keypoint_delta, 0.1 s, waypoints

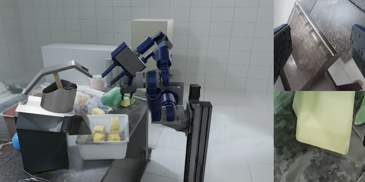R -104 892 2243, -18 91 37, 90 0 44, 82. L -134 334 1088, -75 66 -7, 60 72 34, 52. Base. Head -24 42. Camera 985, 0 34 94, 100 0 0

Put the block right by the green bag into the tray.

R497511507503500499493501498 L500500501502503500498495497 B500500500 E502500
